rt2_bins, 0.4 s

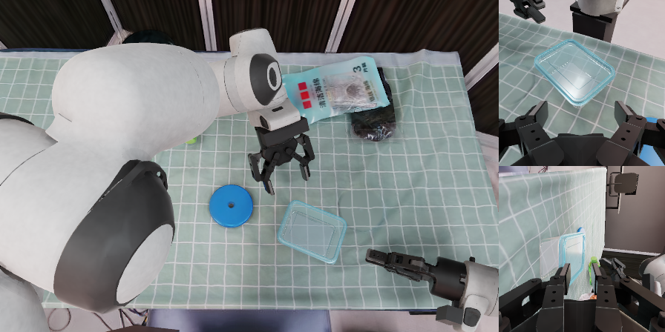R 283 -268 111, 24 93 -30, 4 30 95, 26. L 428 -79 105, -65 -35 -68, -49 87 2, 78. Camera 175 -4 837, 36 2 -93, 10 -99 2

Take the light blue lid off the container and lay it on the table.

0 128 128 127 130 130 126 178 127 127 126 127 128 127 20
